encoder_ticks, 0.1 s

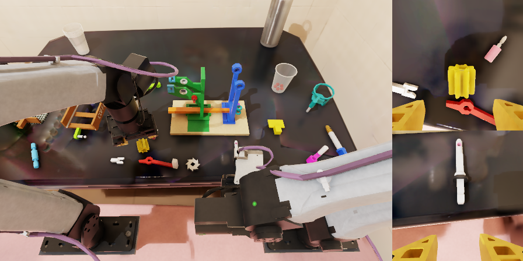R joints 89 74 30 -51 42 95, 110 -99 54, 66 -6 -75, -8 -100 2, 33. L joints -24 80 48 -51 -6 -42, 229 164 70, 16 4 -99, 30 -95 1, 54. Camera -81 11 547, 57 -1 -82, -1 -100 0
3065,2892,2395,1472,2521,3131,33,1772,2960,2597,1471,1980,1575,54

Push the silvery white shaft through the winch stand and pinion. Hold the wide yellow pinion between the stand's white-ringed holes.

3069,2877,2388,1474,2550,3138,33,1772,2960,2597,1471,1980,1575,55
